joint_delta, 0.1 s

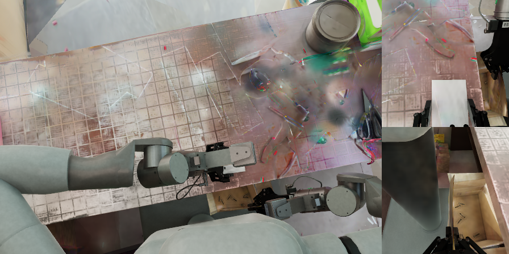R joints 31 90 -106 -127 10 -10 10, 80 -136 -53, 2 74 -67, 100 -3 0, 2. L joints -76 32 103 -129 -76 47 11, 207 -82 46, -1 -57 -82, -100 2 0, 59. Camera 151 19 961, 17 -3 -98, -17 -99 0

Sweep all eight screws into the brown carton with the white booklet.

R500500500500500500500498 L500500500500500500500459
